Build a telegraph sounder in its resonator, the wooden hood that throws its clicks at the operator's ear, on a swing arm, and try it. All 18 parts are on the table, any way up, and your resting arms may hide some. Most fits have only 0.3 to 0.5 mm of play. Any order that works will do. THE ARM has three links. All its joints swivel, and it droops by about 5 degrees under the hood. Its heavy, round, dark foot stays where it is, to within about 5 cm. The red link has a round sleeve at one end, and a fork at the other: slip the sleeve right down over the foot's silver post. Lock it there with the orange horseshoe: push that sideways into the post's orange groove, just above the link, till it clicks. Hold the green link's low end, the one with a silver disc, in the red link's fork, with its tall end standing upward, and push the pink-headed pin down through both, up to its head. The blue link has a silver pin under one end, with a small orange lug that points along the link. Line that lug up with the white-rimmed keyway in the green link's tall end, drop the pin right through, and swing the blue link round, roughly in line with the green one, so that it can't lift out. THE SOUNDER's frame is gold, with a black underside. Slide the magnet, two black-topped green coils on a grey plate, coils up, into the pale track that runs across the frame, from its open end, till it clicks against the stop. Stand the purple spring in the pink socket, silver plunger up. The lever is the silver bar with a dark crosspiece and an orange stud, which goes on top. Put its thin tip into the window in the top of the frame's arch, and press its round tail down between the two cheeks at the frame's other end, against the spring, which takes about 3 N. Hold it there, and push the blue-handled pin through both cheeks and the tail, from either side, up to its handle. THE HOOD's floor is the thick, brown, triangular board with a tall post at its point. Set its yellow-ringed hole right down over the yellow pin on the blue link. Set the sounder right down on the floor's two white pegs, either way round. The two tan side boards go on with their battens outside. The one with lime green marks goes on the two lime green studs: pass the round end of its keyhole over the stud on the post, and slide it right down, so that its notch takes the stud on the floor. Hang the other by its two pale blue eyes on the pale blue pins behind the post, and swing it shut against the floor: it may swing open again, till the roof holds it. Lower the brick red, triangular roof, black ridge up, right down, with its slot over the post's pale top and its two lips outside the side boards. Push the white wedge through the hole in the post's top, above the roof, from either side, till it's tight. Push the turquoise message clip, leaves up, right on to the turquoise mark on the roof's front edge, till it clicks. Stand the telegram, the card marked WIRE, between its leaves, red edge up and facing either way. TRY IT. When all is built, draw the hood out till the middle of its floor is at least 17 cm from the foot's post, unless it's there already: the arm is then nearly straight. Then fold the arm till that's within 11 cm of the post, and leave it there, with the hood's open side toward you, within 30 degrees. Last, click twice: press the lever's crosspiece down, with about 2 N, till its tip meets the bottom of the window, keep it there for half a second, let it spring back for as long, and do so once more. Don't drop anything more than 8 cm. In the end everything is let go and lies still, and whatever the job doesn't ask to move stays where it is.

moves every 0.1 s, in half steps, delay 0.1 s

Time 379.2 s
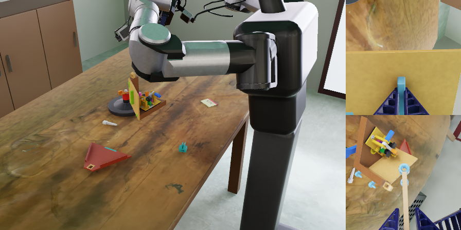C531 R486614583482568429520432430019e565583632 L472611580481568571444433549008e485583466

R500504500501500498482
R501504498501500498494
hold
hold
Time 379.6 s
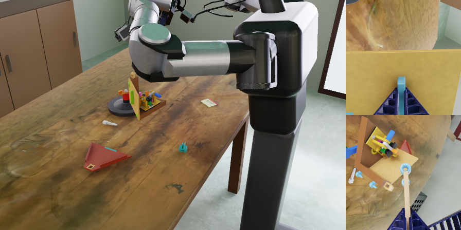C531 R485614583482568429520432430005e565583632 L472611580481568571444433549008e485583466

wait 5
L500498500
L501498498
L501498498502502501514
L502498499502502501511
L501500498500500500507
L499504498
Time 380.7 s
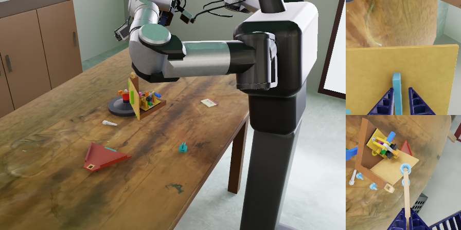C531 R486614583482568429519432429005e565583631 L472611580482567572445433549018e486583464

L499506498
L499506498
L503492484
L507478471
L506468466
L505468464
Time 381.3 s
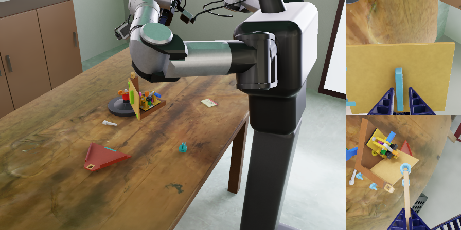C531 R485614583482568429519432429005e565583631 L473607575482568571444433549018e487581461

R501502502509490505496 L478478460
R505506504516480509496 L452488459
R502504501514482508496 L450496464
R501506502512484508496 L449498468
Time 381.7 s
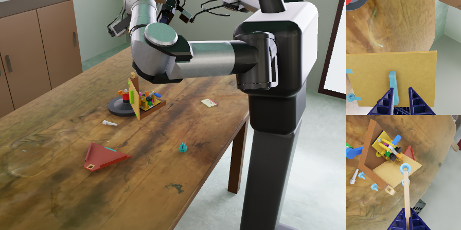C531 R486615583486573433530439427005e563581629 L466603567482567572445433549018e488580456

R503508503514480508496 L443502466
R503508503515482506496 L441502466
R503508503514482508496 L443502466
R503508503516480509496 L439502465
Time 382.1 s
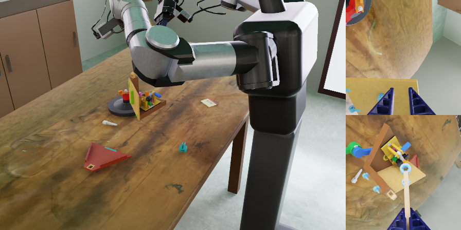C531 R487617584490579439544449426005e560580627 L455603561482567572445433550018e489581454

R503508503515482506496 L443502466
R503506503512480508496 L443500468e496516507
R503508505514478508496 L439502465e492516512
R501506502514482508496 L445502469
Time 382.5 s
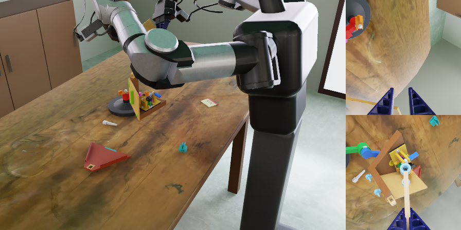C531 R488619585493584447557459429005e558578624 L443603554482568571445433550018e489583454

R504508501516478509496 L472502483
R507512504517470511496 L494500498
R505510504517468511496e493478488
R505510506519470512496e497476489
